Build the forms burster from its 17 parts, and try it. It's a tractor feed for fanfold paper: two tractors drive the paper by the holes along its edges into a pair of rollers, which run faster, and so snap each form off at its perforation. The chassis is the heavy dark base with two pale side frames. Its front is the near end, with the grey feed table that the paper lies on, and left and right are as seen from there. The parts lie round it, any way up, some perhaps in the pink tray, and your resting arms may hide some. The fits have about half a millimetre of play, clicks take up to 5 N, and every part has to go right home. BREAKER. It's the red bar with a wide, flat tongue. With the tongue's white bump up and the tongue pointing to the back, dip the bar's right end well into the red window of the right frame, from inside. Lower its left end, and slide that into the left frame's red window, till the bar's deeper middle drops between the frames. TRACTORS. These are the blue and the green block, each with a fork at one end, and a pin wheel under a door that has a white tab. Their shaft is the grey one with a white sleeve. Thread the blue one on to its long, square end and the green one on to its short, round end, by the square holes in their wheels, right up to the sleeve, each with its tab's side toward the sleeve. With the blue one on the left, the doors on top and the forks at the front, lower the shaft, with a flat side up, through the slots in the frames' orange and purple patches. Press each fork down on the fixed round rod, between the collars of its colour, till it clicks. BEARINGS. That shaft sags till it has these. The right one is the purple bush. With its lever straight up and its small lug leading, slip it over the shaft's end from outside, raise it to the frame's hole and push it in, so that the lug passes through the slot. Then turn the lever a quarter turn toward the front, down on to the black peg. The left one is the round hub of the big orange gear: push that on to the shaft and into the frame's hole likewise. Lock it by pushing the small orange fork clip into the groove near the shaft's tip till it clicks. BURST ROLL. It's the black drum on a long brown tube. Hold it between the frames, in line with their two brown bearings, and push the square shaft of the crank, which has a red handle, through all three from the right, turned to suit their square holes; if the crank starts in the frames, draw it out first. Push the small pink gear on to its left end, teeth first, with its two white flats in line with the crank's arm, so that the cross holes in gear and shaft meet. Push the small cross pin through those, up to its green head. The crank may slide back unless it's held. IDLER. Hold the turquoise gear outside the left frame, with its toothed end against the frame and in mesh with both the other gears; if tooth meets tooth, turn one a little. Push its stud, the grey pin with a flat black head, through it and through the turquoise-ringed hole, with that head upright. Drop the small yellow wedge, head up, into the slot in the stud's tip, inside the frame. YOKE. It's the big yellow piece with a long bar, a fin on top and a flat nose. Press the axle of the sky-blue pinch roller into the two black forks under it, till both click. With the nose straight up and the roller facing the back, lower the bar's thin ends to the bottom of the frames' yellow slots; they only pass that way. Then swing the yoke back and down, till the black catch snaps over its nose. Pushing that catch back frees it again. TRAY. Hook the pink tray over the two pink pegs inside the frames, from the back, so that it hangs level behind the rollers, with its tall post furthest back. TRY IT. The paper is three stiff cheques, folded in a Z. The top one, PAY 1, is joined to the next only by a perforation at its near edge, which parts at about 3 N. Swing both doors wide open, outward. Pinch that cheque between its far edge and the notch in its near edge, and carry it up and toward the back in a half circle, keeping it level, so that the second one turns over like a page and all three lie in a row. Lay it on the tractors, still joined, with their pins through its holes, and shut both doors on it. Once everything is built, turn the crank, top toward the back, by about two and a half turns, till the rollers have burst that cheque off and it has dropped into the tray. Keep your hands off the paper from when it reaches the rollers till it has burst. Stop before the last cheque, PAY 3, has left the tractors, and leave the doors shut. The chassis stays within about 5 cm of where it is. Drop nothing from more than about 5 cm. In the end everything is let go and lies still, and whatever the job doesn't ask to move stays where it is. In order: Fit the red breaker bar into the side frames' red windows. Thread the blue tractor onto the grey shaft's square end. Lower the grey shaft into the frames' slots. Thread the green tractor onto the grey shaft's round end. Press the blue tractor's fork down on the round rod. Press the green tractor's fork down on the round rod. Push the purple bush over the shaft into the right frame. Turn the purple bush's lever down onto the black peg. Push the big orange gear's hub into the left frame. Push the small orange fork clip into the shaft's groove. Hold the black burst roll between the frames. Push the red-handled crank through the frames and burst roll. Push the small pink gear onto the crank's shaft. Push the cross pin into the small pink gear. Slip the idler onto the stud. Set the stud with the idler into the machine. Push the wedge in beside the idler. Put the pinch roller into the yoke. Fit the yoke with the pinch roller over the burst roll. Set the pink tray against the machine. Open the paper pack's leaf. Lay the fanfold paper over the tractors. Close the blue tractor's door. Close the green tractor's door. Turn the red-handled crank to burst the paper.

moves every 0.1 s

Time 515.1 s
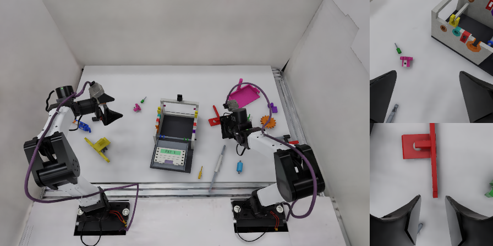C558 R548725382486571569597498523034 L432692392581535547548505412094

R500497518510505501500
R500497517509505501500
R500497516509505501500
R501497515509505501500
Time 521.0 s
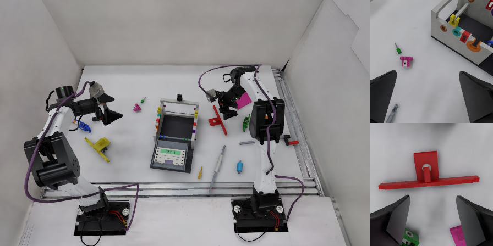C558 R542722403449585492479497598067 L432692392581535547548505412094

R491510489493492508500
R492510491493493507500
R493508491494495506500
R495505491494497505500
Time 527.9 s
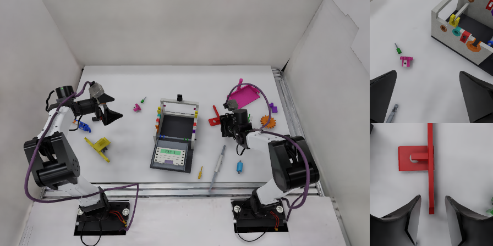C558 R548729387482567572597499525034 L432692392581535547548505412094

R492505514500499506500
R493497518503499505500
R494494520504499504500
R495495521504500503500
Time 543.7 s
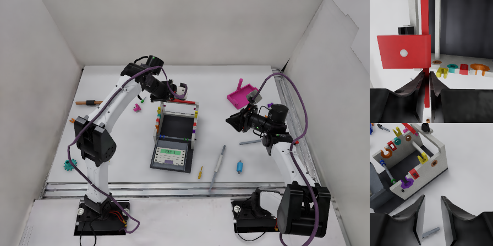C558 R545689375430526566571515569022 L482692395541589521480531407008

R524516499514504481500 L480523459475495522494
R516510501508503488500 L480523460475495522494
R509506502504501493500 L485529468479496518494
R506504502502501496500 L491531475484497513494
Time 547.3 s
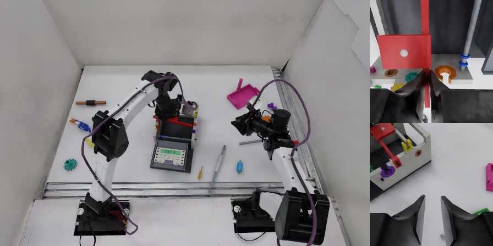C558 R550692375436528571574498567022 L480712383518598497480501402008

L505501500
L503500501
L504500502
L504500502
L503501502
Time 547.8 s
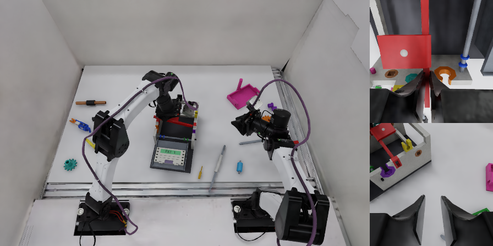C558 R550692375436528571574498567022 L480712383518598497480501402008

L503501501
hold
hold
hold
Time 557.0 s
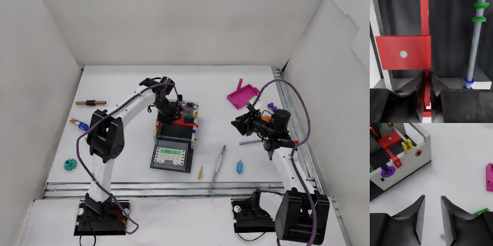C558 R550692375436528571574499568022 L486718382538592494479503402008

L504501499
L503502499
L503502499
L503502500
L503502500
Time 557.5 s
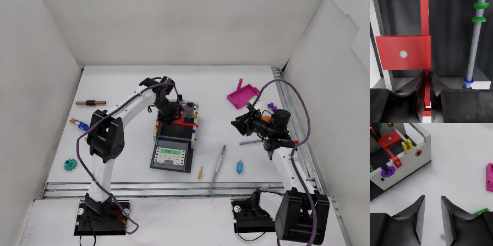C558 R550692375436528571574499568022 L486718382537593495479503402008

L503502500
L503502500
L503502500
L502502501
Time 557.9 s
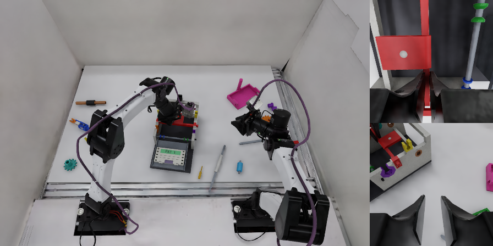C558 R550692375436528571574499568022 L486718382537593494480502402008

L503502501
L503502501
L503502501
L503502501
L502502500
L502502500
L502502500
L502502500
L500502500499501498494
L498502501
L496501501499501497494
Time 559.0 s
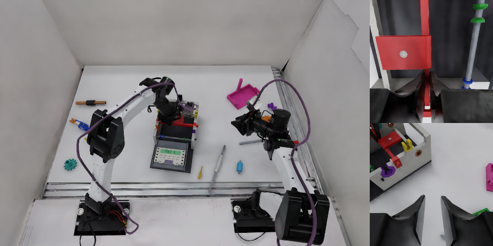C558 R550692375436528571574499568022 L486718382538592493480501402008

L494501501
L495501501
L495501501
L495501501
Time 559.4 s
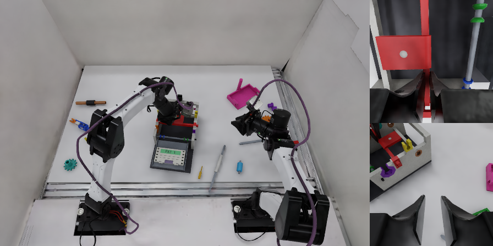C558 R550692375436528571574499568022 L486718382539592493480501402008

L495501501
L495501501
L495501501
L495501501
L495501501
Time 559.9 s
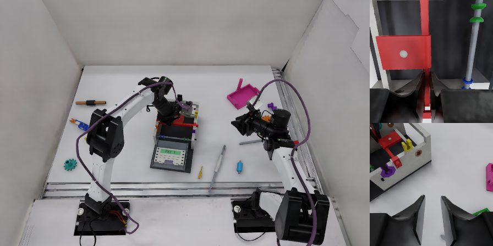C558 R550692375436528571574499568022 L486718382541591491480500402008

L496501501
hold
L502498500
L502498500
L502498500
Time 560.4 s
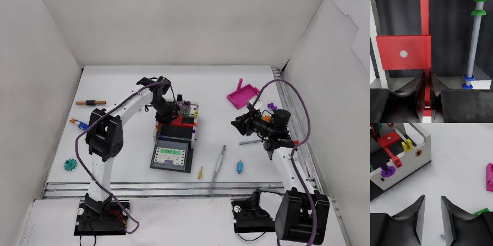C558 R550692375436528571574499568022 L484719382540591491480499402008

L502498501
L501497502
L502497502
L502497501
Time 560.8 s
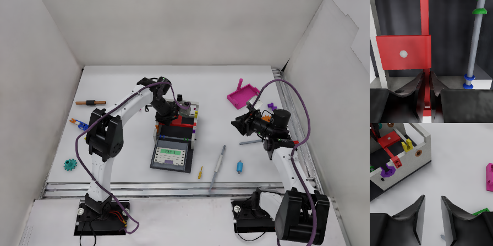C558 R550692375436528571574499568022 L484719382539592491480500402008

L502497501
L502497501
L502497501
L502496501
L502496501
L502497501
L502497501
L502497501
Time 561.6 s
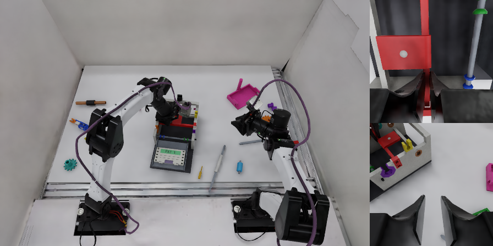C558 R550692375436528571574499568022 L484719382539592492480500402008

L501497501
L501498501
L501499501
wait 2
L500501501
L500502501
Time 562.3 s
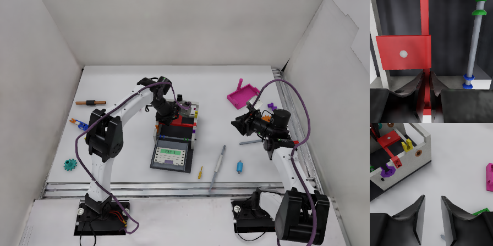C558 R550692375436528571574499568022 L484719382539592492480500402008

L500504501501500498494
L500505501
L500506501
L500506500
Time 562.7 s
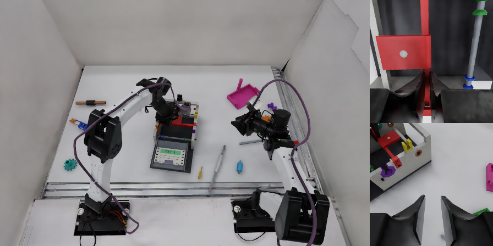C558 R550692375436528571574499568022 L484719382540591494480502402008

L499507500
L497506500
L498506500499501501494
L498506500499501502494
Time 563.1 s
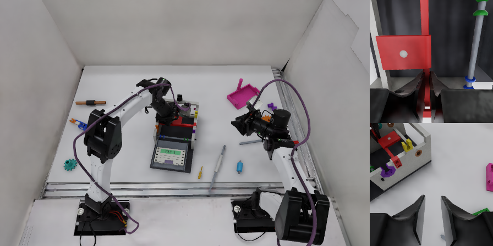C558 R550692375436528571574499568022 L485719382540591494480503402008

L498506500
L498506500
L497506500
L497506501
L497505500
L498505500
L498505500
L498505500
L498505500
L498505500
L498505500
L498505500
L498504500
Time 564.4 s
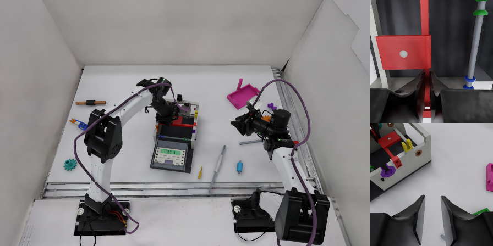C558 R550692375436528571574499568022 L485719382540591494479502402008

L498504500
L498504500
L498504500
L498504500
L498504500499500499494
L499504501499500497494
L497504501
L496504501
L494505501
L493505501
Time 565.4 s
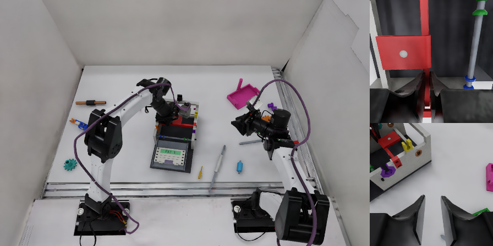C558 R550692375436528571574499568022 L485719382540591493479502402008

L494505501499500500494
L496506501500499501494
L496506501
L496506501
L496506501
L496506501
L496506501
L496506501
L496506501
L497506501
L498505501499500500494
L499504501499500499494
L498504501
L497504501
L495505502
L494505502
L493505502
L492505502
L492505502
L492506502
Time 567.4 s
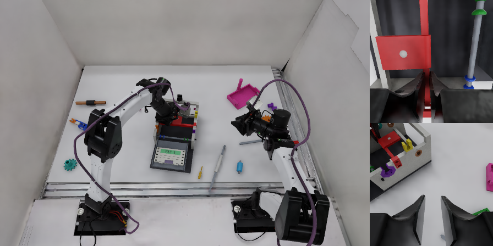C558 R550692375436528571574499568022 L485719382541591493479502402008

L494506502500499501494
L495506502500499502494
L495506501
L495506501
L495506501
L495506501
L495506501
L495506501
L495506501
L495506501
L497504501
L498503501
L498501501500500500494
L499500501
L498500501
L497501501
L495501501500499501494
L494501501
L493502501
L492502501500499502494
L491502501500499503494
L490503502500498503494
L488503502500498503494
L487503502499498504494
L486504502499498504494
L485504502499498504494
L485504502499498504494
L486504502499498504494
L486504502499498504494
L486504502499498504494
L486504502499498504494
L486504502500498504494
L486504502500498504494
L486504502499498504494
L489503501500498504494
L491503501500498504494
L493503501500499504494
L495502501500499504494
L497502500500499503494
L500502500500500503494
L500502500500499503516
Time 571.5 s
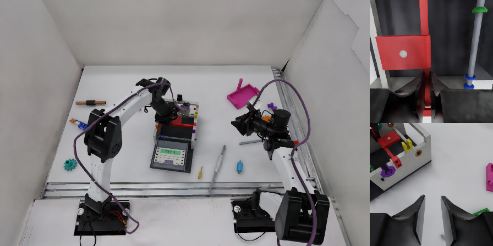C558 R550692375436528571574499568022 L484720382540591493478502402008

L499502500500499503516
L500501500500499502514
L502495496
L502493494497497499500
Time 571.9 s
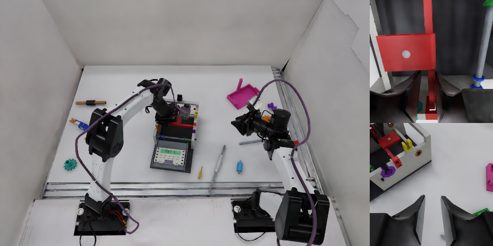C558 R550692375436528571574499568022 L483722384537593495477504403022

L502493494497497499500
L502493494497497499500
L502493494497498499500
L502493495498498499500
L502493496
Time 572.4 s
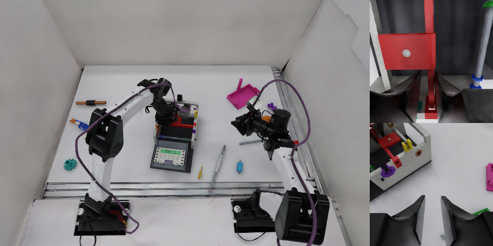C558 R550692375436528571574499568022 L483722384537593495478503402022

L501494496
L501495497
L501495497
L501495497
L501495498
L501495498
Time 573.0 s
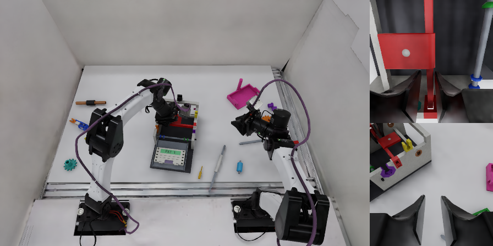C558 R550692375436528571574499568022 L483721384537593494479502402022

L501495498
L501496499
L501496500
L501497501
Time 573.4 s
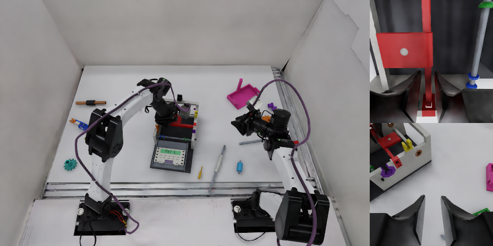C558 R550692375436528571574499568022 L483721383537593494479502402022

L501498501
hold
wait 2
R499506501493501502500 L501494501
R497511502485503503500 L500486501
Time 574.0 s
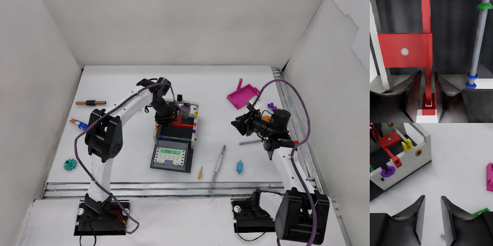C558 R550693375436530570574501567022 L483720383538592494479502402022

R496516503478505505513 L500479501
R495515504475507505513 L499475500
R495515502474508504509 L499471498
R495517499473509504500 L499467498500500500500
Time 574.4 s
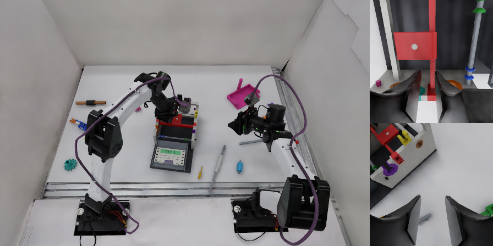C558 R548698376437542565576519562034 L484711385539592496479505402022

R496517498474509503500 L497461499500498500517
R496516496475509502500 L493461498500496501517
R497512497479508501500 L491469496499496502512
R497512496479508500500 L481481499498488505500
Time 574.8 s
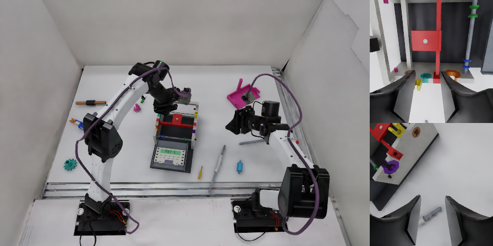C558 R547703376440554558579533551034 L485698386542591501481510402039

R497513495477509500500 L470492503497481507500
R496515494475510499500 L461496508498474509500
R496516492473510499500 L457497512501471510500
R497516490472511498500 L457502512501470511500
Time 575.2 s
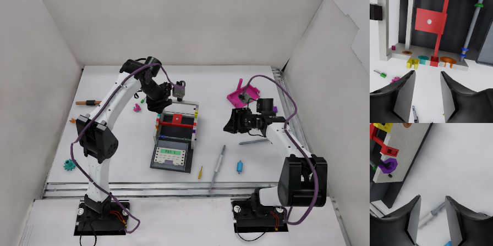C558 R545708374443566549582543537034 L476694387537593507501507400039

R497516489472511497500 L459507512501469511500
R497515487472511495500 L460510516502469510500
R497514486472511494500 L460511517503468509500
R498513484473511493500 L460510517504468508500
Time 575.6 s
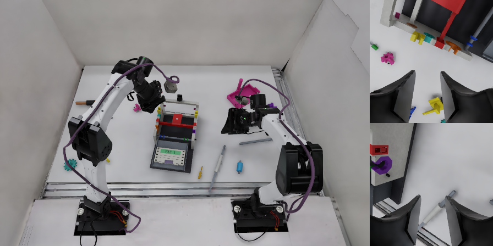C558 R544713372449578535586548518034 L465695389527595515527508404039

R499513483473511493500 L461508517505468508500
R499513481473511492500 L461508516506468507500
R500512481472511491500 L461508516507468507500
R500511480472510489500 L461510515507468507500
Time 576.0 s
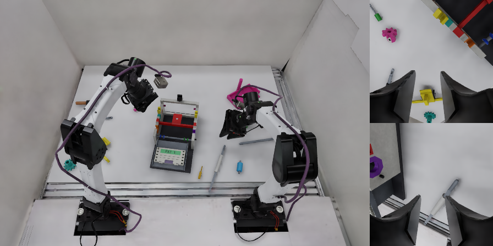C558 R543717368456588519589545499034 L455696391517596524552512415039

R501510479473510488500 L462508515508468507500
R502506481480508490500 L472507514507476506500
R503504481481507490500 L473507513507477505500
R503502482483507490500 L475507512507479505500
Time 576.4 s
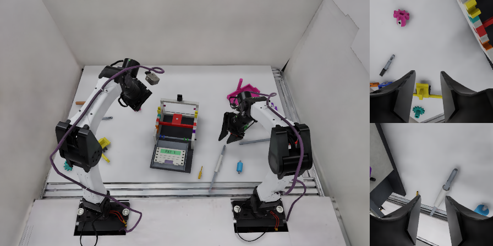C558 R542720364464593505592536485034 L447696393508595530568517429039

R502502485483506490500 L474508510506479505500
R502502486486505492500 L479507510505483504500
R503501486487504492500 L481506510505485504500
R504500487489504493500 L482507509505486504500
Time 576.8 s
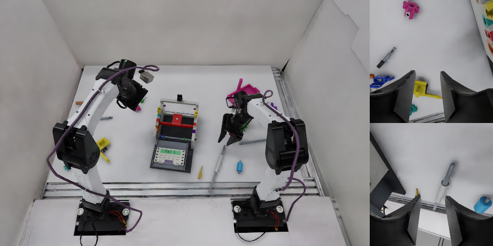C558 R542721363469595497593530479034 L444697394504594533577518438039

R503500488489503492500 L482508508505487504500
R502500487489503492500 L481507508505487504500
R502500487489503492500 L481506508505487504500
R503500487489503492500 L481506508505487505500
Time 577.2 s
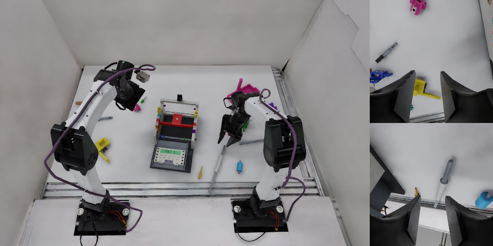C558 R542722361473596491594524474034 L440697394501594535582520447039

R503499489491502494500 L485506508505489505500
R503498491493502495500 L488506508504492505500
R503497492495501496500 L490505508503494504500
R503496493495500496500 L491505507503495504500
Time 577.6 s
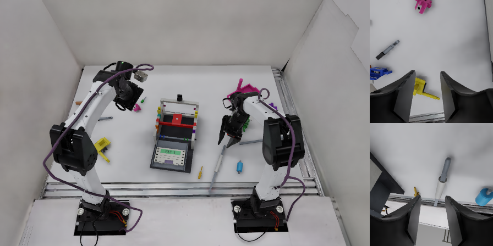C558 R542722360475596488594521472034 L439697395498593536584521451039

R503497493496500497500 L491506507503495504500
R502497494496500497500 L491505507503496504500
R502499494497500498500 L492505506502496504500
R501500496 L494503505502497503500
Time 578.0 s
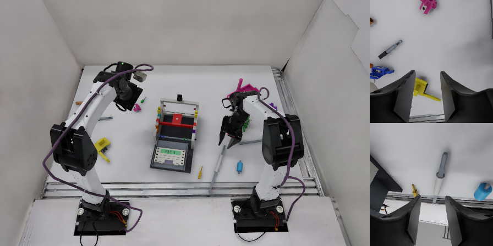C558 R543721359477596485594518471034 L437698396495592538585523453039

L496502503
L498503501
L500502500
L501502499
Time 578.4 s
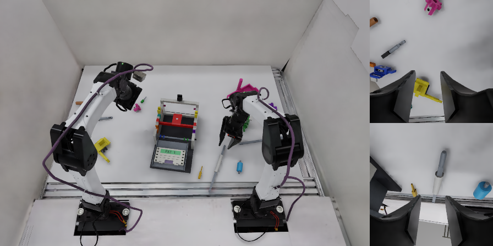C558 R543721358478596484594517471034 L436698397493592539586526455039

L501502499
L501502499
L501502499
L501502499
L501502499
L501502499
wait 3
R500502496495502496500 L492503499501493500500
R500504491489504491500 L482504498503485500500
R499511485484505488500 L473504498506478500500
R501516478482505485500 L468499500510474500500
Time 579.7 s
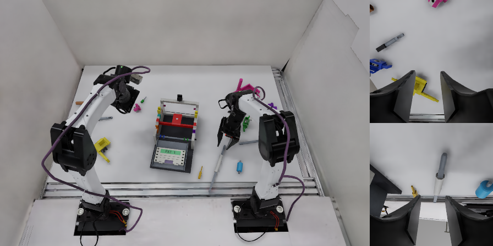C558 R542724357483596477594509468034 L431703395488592536590525465039

R503512480486505488500 L467492502514472501500
R505505486491504492500 L468488503516471501500
R506498491495503495500 L468489504517471501500
R505497493497502497500 L467491503517471501500
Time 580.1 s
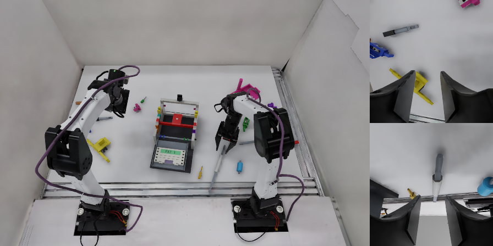C558 R541726354488595470594501466034 L422704394477589540596528492039

R505497493497501497500 L467493501517471501500
R504497493497501498500 L467492501518471501500
R504497493497501498500 L468492501519471502500
R503497495 L467492501519471502500
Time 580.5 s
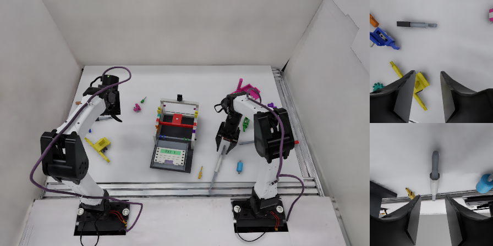C558 R542726353489594468594499465034 L414706392468585542595528516039

R502498497 L467492500520471502500
R501499498 L466492499520471502500
L466493497521472502500
L467493497521472503500
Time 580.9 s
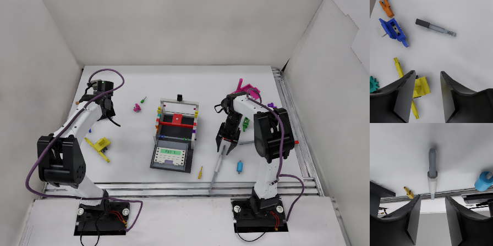C558 R542726353490594467594497465034 L404708390455579542585524546039

L467495496522472503500
L467495496522472504500
L467499494523472504500
L466501494523473504500
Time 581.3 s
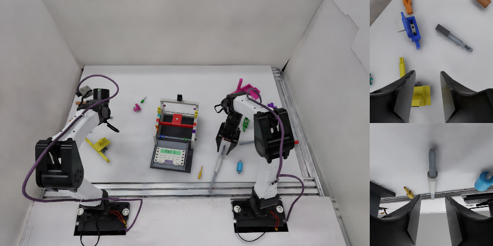C558 R542726353490594467594497465034 L395712386444572540571517568039

L473511496520478504500
L479516500517483504500
L485518503513488504500
L488514506511492504500
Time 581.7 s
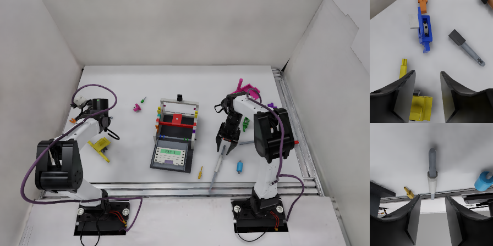C558 R542726353490594467594497465034 L390719383438567540560509579039

L487513508508494504500
L487513508505495504500
L486511507504496503500
L487509506503497503500
